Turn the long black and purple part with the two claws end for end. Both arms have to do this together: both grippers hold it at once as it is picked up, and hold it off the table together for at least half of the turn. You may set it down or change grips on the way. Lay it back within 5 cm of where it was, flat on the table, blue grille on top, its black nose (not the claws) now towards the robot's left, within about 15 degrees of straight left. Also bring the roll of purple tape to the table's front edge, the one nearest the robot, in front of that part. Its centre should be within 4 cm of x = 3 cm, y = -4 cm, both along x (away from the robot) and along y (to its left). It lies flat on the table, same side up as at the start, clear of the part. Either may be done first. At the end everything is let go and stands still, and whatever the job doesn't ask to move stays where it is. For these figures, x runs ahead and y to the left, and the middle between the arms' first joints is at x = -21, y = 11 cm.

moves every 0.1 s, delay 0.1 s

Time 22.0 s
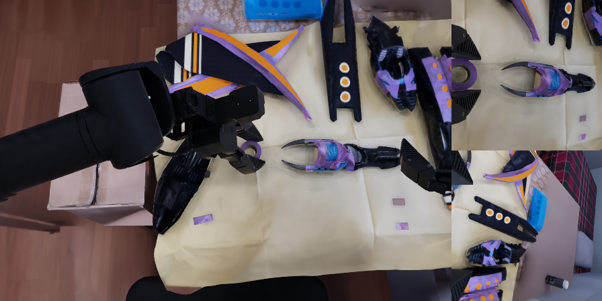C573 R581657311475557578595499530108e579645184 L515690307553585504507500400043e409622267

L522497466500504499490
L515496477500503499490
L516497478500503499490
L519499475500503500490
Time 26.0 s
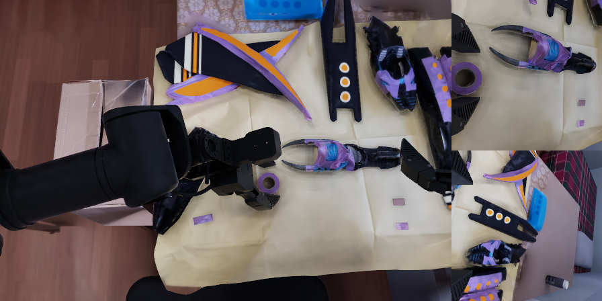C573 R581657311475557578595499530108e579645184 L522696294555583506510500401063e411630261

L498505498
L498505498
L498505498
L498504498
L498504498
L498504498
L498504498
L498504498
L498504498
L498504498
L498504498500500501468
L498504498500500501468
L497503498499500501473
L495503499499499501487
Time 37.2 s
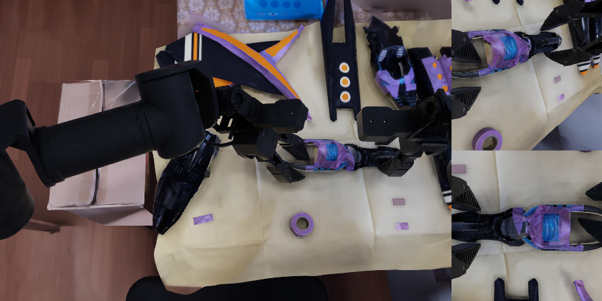C573 R578694308496600500500500600047e624607238 L536694301562576482473500404034e424622273

R499500500500500500460 L500500500500499500467
R500500500500500500460 L500500500500500500467
R500500500500500500462 L500499500500500500476
R500500500500500500481 L501499500500500500492
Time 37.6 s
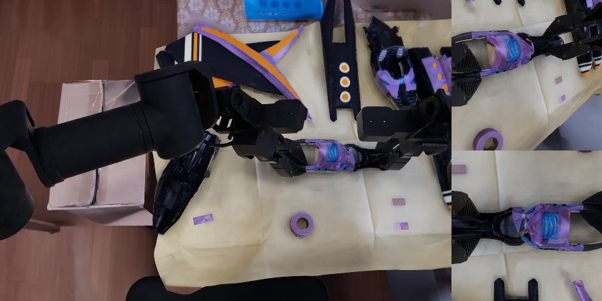C573 R577694308496600500500500600013e624607238 L536694301562577483473500404010e424622273

R500500501500500499488 L501499499500500500491
R500500501500500499488 L501499499500500500491
R500500501500500500488
R498488502 L499488500
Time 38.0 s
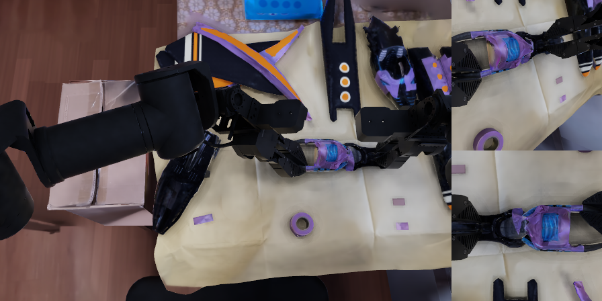C573 R577694308496600500499500600013e624607239 L536694301562577483473500404010e423621273

R496477503500498500490 L497477500500498500491
R481469513501491500490 L484469500501492500491
R466468521501485500490 L473468499501486500491
R462478523501483500490 L471478498500484499491
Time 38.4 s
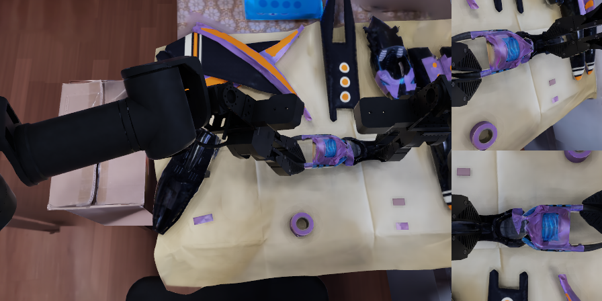C573 R570684312496600499488501599012e622607242 L530684301563577489484499401010e416620272

R466487522500483499490 L477488497500483498491
R477495513499488499490 L486495496500488499491
R479495513499488499490 L490496496500488499491
R478495515499484498490 L492497494499484497491
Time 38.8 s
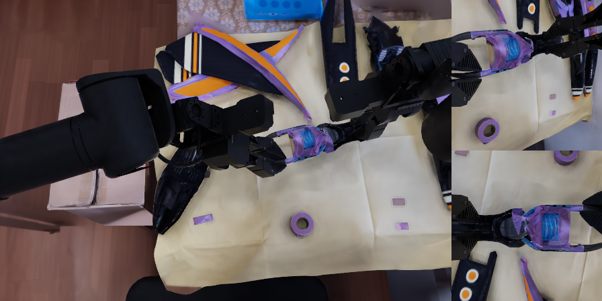C573 R561680319498600498469501595012e615609252 L523681300565576503504500400010e405622264

R475496516499481497490e482494528 L493498492499481496491
R476496515499481496490e482490528 L496499492499481496491
R479496514499481496490 L500499493499482496491
R479497514499480496490 L501500493499482496491
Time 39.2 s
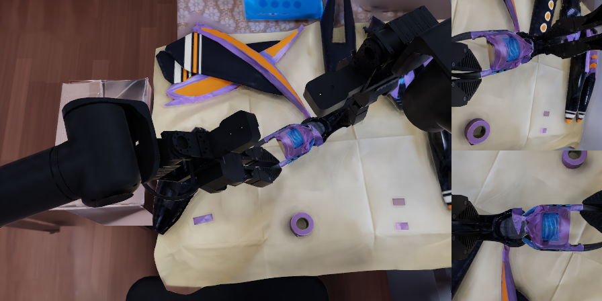C573 R552679326503600497445504583012e609608261 L521681297566573519531497405010e402629255

R480498512500480496490 L504500493500481496491
R481498510500481497490 L507501493500481497491
R483499508499481497490e484486520 L509501493500482497491
R482499508500481497490e483483520 L510500495500482497491
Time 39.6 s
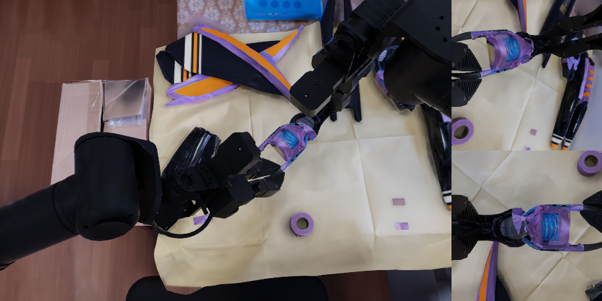C573 R544678331509600499422507563012e601606270 L523681295560570539558496419010e406640243

R483498507500480497490 L512500496500481496491
R483498506500480497490 L513500496500481497491
R483499504500480497490 L514501497500481497491
R483499504501480498490 L514501498500481498491
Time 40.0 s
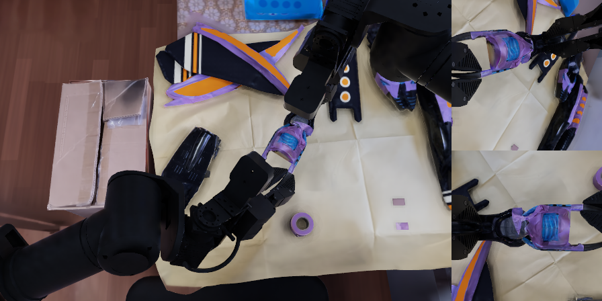C573 R539677334512599502410510542012e595601275 L528681293551568553575494435010e414649234

R483500502501480498490e484486513 L515502499500481498491
R484500501500481498490e483484513 L515502500501481498491
R485500499500481497490 L516501501501481498491
R485500498500482498490 L515502501500482499491
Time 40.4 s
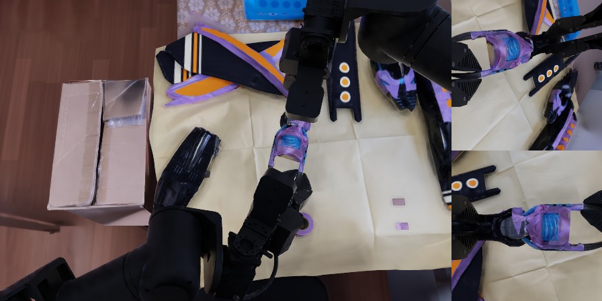C573 R533677336513599507402511517012e590598280 L533681294537565566590492458010e427655225

R489501498500488499490 L510502501500489499491
R491501497500490499490 L508502501500491499491
R490501497500489500490 L507502502501490500491e518501499
R491501497500490500490e492491505 L507501502500491500491e518501501
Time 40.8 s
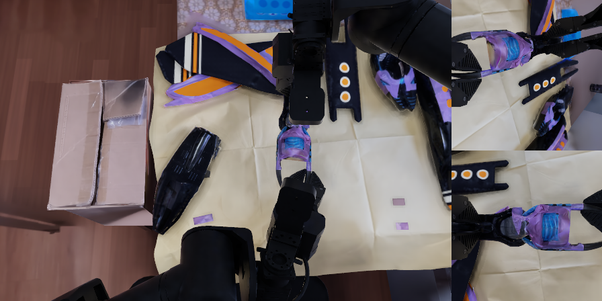C573 R530677336512599510401512500011e586596282 L537681294526565572596491473010e438657220

R493500498500492499490e493490505 L506501503501493500491
R495499498500494499490 L505500503501495500491
R494501497500494499490 L504501502500495501491
R494501497500493499490 L505501503500494500491
